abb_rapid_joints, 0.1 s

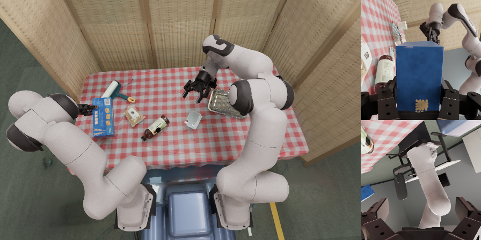R joints -8 38 15 -91 36 68 13, 451 -43 245, -80 54 -27, -60 -72 34, 85. L joints 48 41 4 -100 -52 64 30, 426 459 197, 13 -99 -4, -21 -7 97, 46. Camera -136 11 1120, 47 0 -88, -1 -100 0
T_ROB_R: MoveAbsJ [-8.2,37.8,15.0,-91.2,35.7,67.8,12.7], vmax, fine, tool0;
T_ROB_R: g_MoveTo 84.8;
T_ROB_L: MoveAbsJ [48.3,41.3,4.3,-100.1,-52.5,64.5,30.0], vmax, fine, tool0;
T_ROB_L: g_MoveTo 45.8;

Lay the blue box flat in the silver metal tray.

T_ROB_R: MoveAbsJ [-7.8,36.2,14.0,-92.5,39.6,69.5,20.8], vmax, fine, tool0;
T_ROB_R: g_MoveTo 85.0;
T_ROB_L: MoveAbsJ [45.0,37.3,2.7,-103.0,-48.5,64.9,32.2], vmax, fine, tool0;
T_ROB_L: g_MoveTo 46.0;
